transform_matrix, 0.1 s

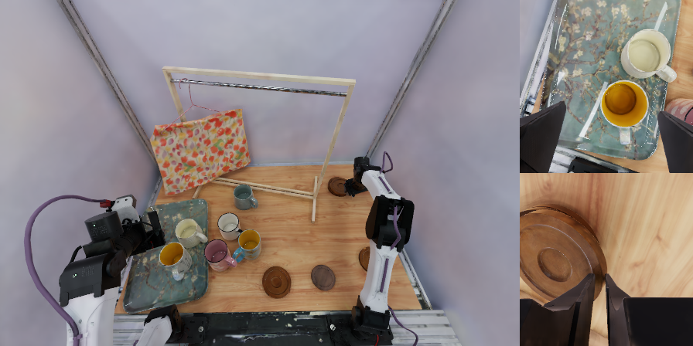R 520 -414 53, 32 -27 -91, -94 -22 -27, 12. L 213 364 281, 72 21 -66, 28 -96 0, 90. Camera -55 1 873, 66 1 -75, -1 -100 -3
right matrix: 0.123 -0.939 0.322 0.520 -0.939 -0.215 -0.268 -0.414 0.321 -0.270 -0.908 0.053; gripper: 0.012
left matrix: 0.633 0.275 0.723 0.213 0.182 -0.961 0.206 0.364 0.752 0.001 -0.659 0.281; gripper: 0.090

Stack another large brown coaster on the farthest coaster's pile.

right matrix: 0.130 -0.914 0.384 0.533 -0.939 -0.238 -0.249 -0.411 0.319 -0.328 -0.889 0.072; gripper: 0.000
left matrix: 0.634 0.274 0.723 0.213 0.181 -0.962 0.206 0.364 0.752 0.001 -0.659 0.281
